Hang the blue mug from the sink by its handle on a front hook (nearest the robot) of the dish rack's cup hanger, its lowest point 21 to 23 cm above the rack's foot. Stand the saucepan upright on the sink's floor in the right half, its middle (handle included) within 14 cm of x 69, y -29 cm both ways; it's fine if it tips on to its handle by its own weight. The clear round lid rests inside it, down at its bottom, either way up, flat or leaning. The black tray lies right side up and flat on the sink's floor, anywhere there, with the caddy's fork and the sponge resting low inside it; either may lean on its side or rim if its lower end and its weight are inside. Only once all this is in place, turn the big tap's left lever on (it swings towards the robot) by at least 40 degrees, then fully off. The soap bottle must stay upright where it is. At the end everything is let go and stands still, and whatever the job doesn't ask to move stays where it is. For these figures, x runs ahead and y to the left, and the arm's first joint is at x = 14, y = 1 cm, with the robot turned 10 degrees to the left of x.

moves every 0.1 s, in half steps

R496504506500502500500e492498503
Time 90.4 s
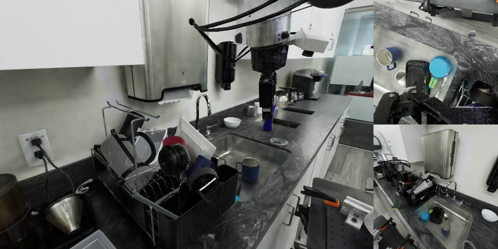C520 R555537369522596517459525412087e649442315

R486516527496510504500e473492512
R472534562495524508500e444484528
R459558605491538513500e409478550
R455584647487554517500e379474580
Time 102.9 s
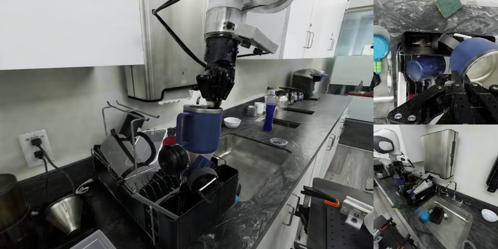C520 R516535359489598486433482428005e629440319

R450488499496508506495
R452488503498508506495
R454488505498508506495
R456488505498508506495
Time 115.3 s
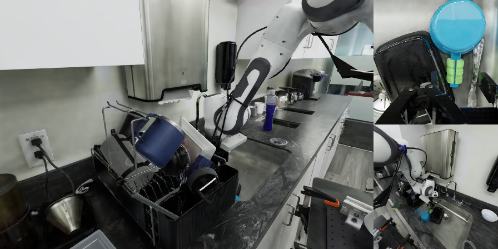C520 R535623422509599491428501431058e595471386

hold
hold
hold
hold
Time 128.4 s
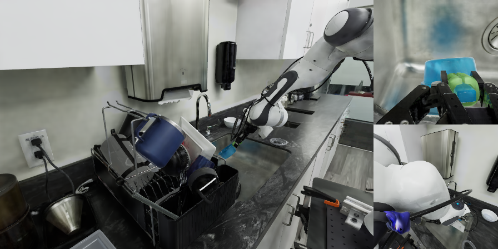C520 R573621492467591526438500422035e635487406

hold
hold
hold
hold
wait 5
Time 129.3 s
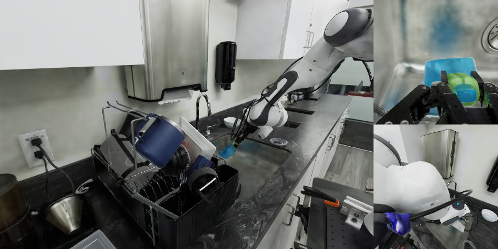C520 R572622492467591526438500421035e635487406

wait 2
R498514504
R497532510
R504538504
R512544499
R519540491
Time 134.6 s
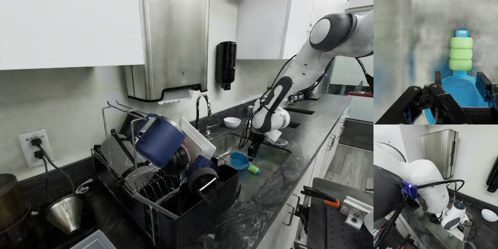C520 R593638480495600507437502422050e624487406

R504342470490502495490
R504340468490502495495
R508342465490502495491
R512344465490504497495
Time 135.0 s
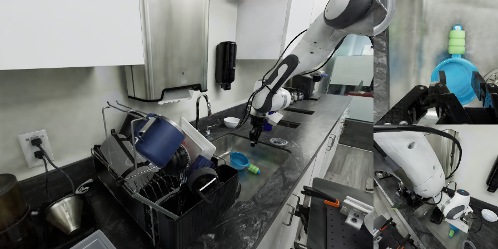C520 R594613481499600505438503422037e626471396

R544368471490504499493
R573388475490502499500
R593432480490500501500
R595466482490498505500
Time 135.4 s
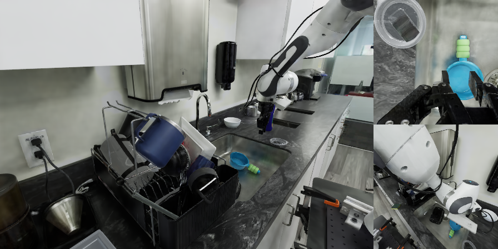C520 R605597482503600503435504424032e630462389

R583490481492496507500
R551500479492496507500
R537500482494494506500
R525498484494494506500
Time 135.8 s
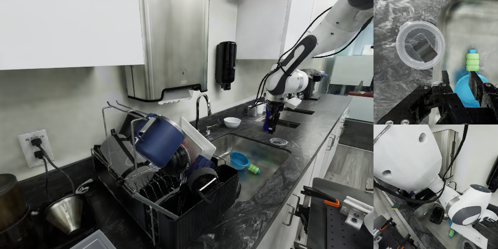C520 R616597482503600502435503424032e634462388

R523498486494494506500
R523498488494496506500
R519498489494496506500
R515500489496496506500
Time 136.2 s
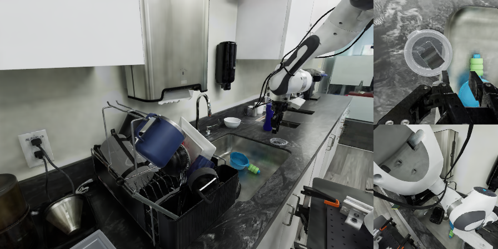C520 R621597483503600502435503424032e636462388

R511500489496496506500
R509500489496494506500
R509500489496494506500
R507500491496496506500
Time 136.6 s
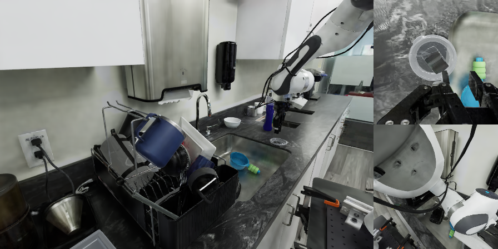C520 R624597483503600502435503424032e637462388

R501500490496496506500
R497500490497496508500
R493500490497494508500
R491500491497494508500
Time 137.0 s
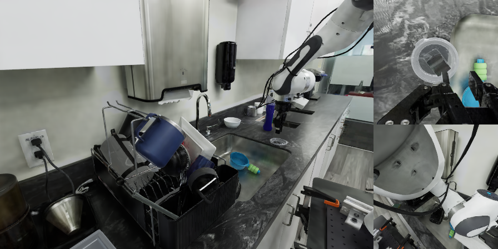C520 R625597483503600502435503424032e637462388

R489500491496496506500
R489500491496496506500
R489500491496496506500
R493500490496496504500
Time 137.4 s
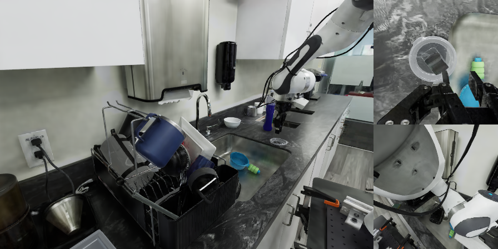C520 R625598483501600501436501424032e637462388

R495500492
R498498494
R498498496
hold
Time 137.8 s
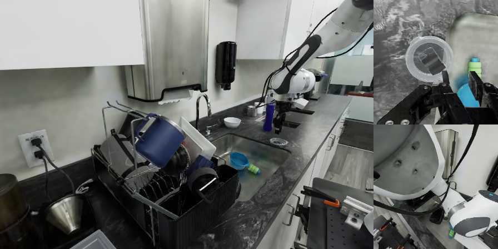C520 R624598482500600500437500423032e637462388

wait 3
R504526500
R506550500
R508566499
R508572505
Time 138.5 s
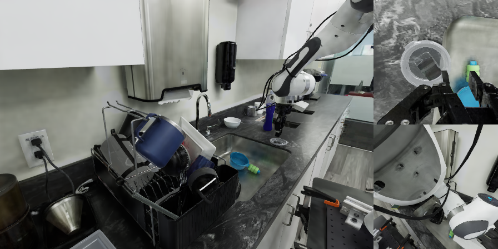C520 R624602480499600498436498423032e638463390

R509570511
R507560516506500498500
R507546518506498496500
R507538520506498496500
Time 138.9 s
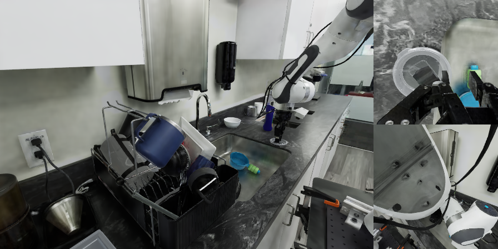C520 R624609478498600497436496424032e639467393

R507532522506498496500
R508530524508498495500
R508532524508498493500
R508534524506498494500
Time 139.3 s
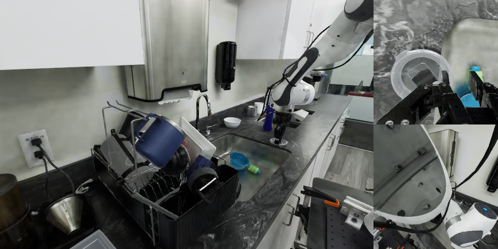C520 R625612478497600497436496424032e639468394

R506532524506498494500
R506526524506498494500
R506520526506498494500
R506518526506498494500
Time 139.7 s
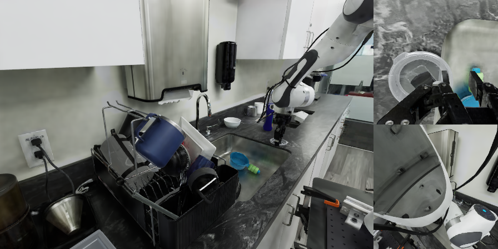C520 R624614478497600497436496424032e639469395

R506516526506498494500
R506516526506498494500
R503514522506500496500
R501512514
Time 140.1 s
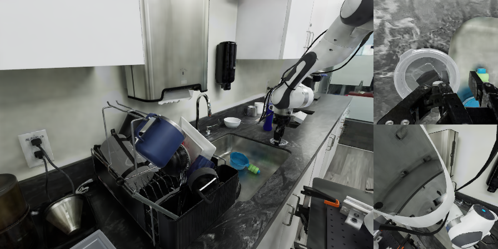C520 R625615481499600499437499422032e638470396

R501506508
hold
hold
R500496498
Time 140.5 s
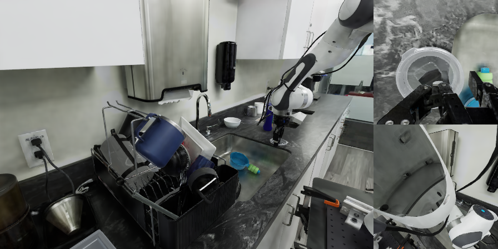C520 R625616482500600500436500423032e638471397

R500496496
R500496496
R500496496
R500496496
R500496496
R500496496
R500496496
R500496496500500500468
R500496496500500500468
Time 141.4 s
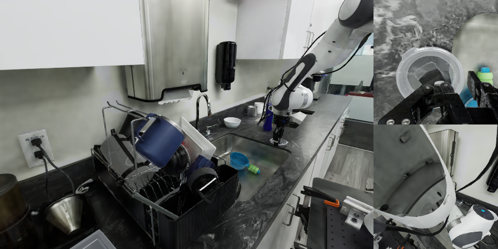C520 R625616482500600500436500423023e638471397

R500496496500500500471
R500496496500500500482
R500498496500500500490
R500498494500500500490
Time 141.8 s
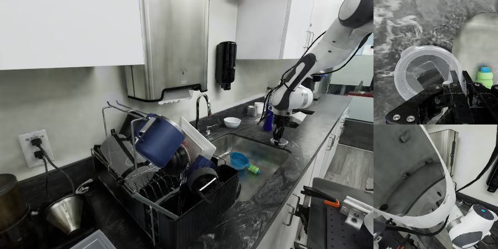C520 R625616482500600500436500423010e638471396

R500498496500500500490
hold
hold
hold
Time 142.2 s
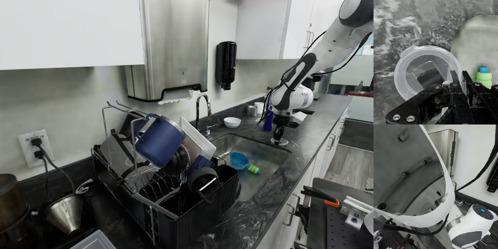C520 R625616481500600500436500423010e638471396

hold
R498472500
R496442500
R468434500496500502490
R442436496490500507490
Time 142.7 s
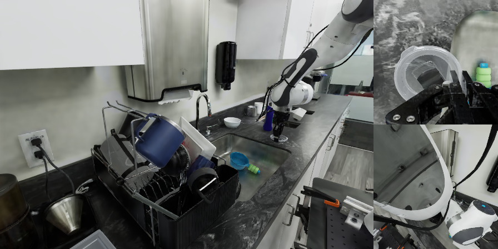C520 R624611483500600502436502423010e637468394

R433452490488500507490
R421472493485502511490
R414488498483502511490
R412496502483502513490
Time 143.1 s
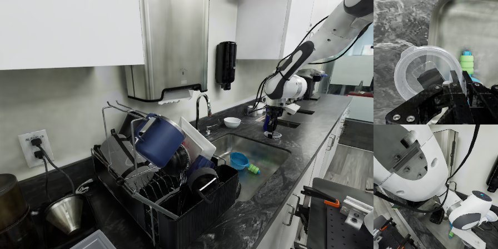C520 R613604480498600497437496422010e635466392

R404512508483502515490
R401526512481502517490
R405538516479504517490
R407554518477504518490
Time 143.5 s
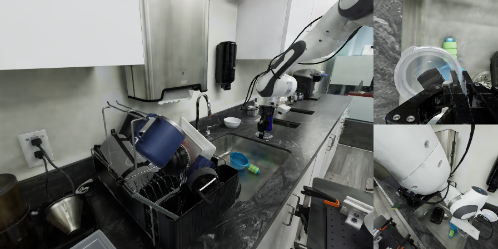C520 R601604480493599491438489422010e633468394

R407564520477504520490
R411566520477502520490
R413572522477502522490
R415574522477502522490
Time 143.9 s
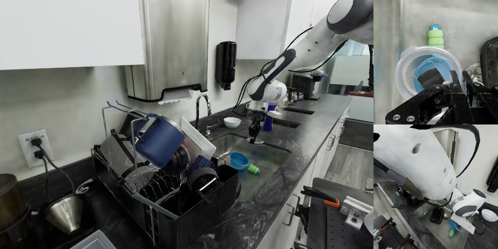C520 R589613480487597482438478424010e631478401

R421572521477502522490
R437556520481502517490
R443548520483502517490
R449540517485500517490
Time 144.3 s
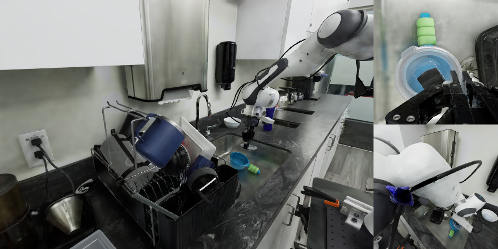C520 R582620481482595476439470427010e630488406

R451536515487500517490
R455532515487500515490
R459530513489500515490
R463526510489498515490
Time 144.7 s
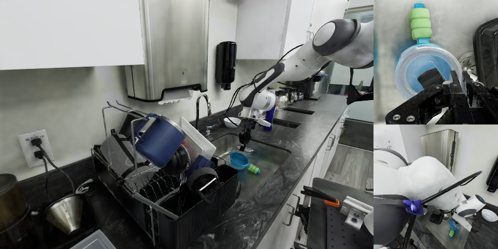C520 R578624481480594473439466428010e629493408

R467524510489498515490
R468522508489498515490
R468522508491498515490
R470520508491498513490
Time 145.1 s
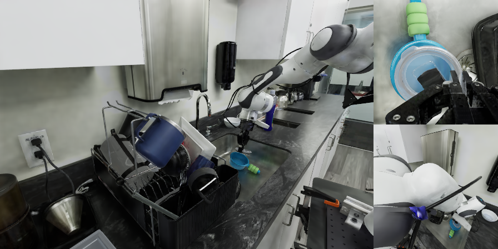C520 R575626482478593470439463430010e628497410

R474516508493498512490
R476512508493498512490
R480510505495498510490
R482508505495496510490
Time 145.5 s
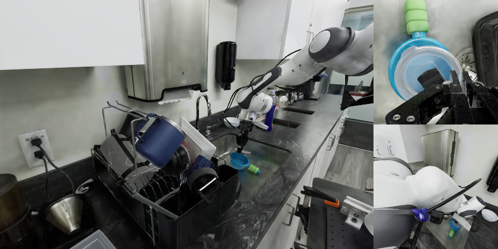C520 R574627482477593470439462430010e628499410

R482508503495496510490
R484508503495496510490
R486508507497498508490
R493504510498500506490
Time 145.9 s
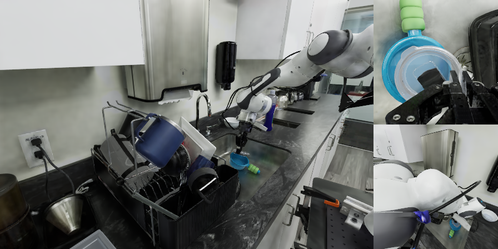C520 R573628481474591468442459430010e627501411

R497500510
R499496508
R500496504
R500496500
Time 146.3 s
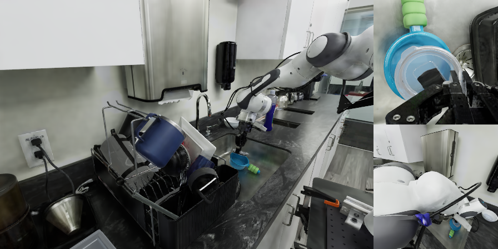C520 R572628483473591468442458430010e627502411

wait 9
R504510494
R505520492
R506532494
R506540498
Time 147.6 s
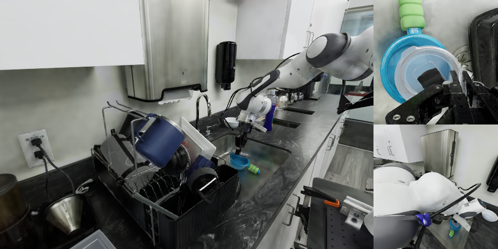C520 R572630481473590466442457431010e627503411

R506546502
R505544508
R503540512
R501530516
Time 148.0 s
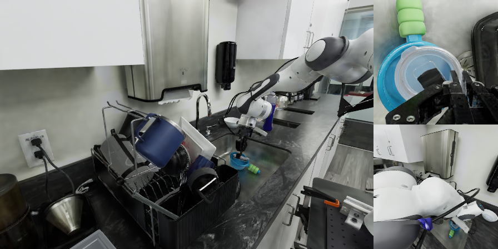C520 R573634479473590465442456432010e627505412

R501526520
R501526522506498500490
R501530522506498500490
R501532522506498500490
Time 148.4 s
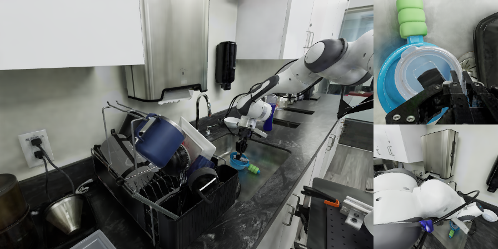C520 R573636479472590465442456432010e627507412

R501530522506498500490
R501524522506498500490
R501520522506498498490
R501516520506498498490
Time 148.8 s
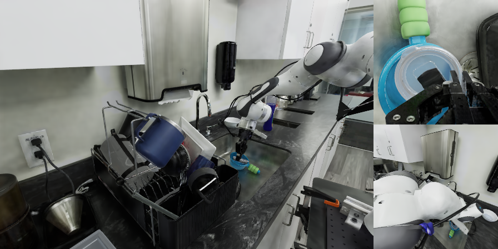C520 R573638479472589465442455432010e627509412

R501514520506498498490
R503514518506498498490
R503512516506498498490
R503510512
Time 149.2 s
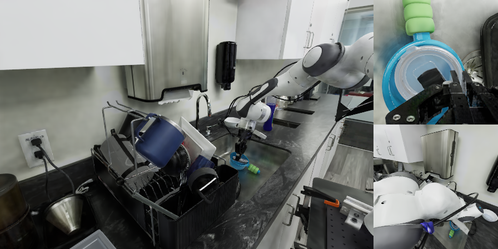C520 R573639481473590466442457431010e626510412

R503506508
R502504504
hold
hold
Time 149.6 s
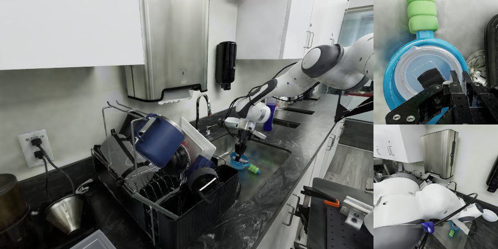C520 R573640482473591467442458430010e626511412

hold
hold
hold
R500498498500500500516
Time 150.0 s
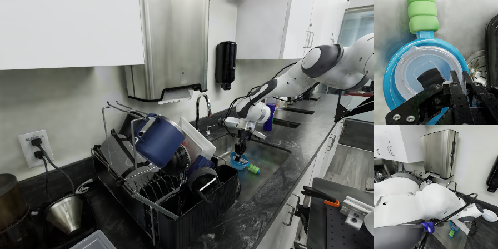C520 R573640482473591467442458430010e626511412

R500498498500500500516
R500498498500500500516
R500498498500500500507
hold
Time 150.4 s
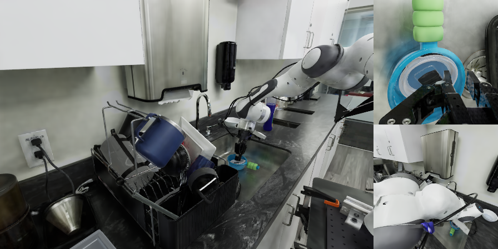C520 R573640482474591468442458430026e626511412

hold
hold
hold
hold
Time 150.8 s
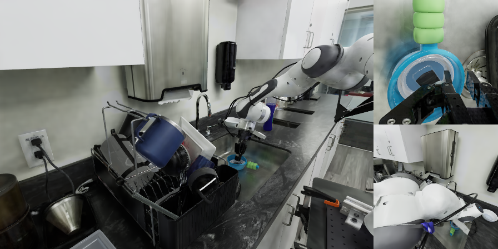C520 R573640482474591468442458430026e626511412

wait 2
R504484502
R509472507
R515446515
R523422521
R518416493506494494500
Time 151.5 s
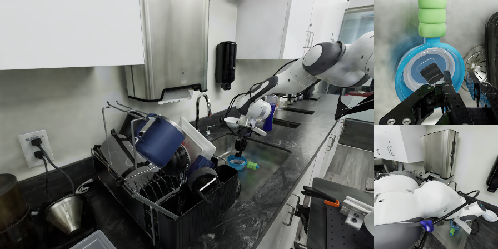C520 R574635486474592470442460429026e626507412

R510418463513486489500
R495442424523480482500
R487460397529478478500
R486474385529480476500
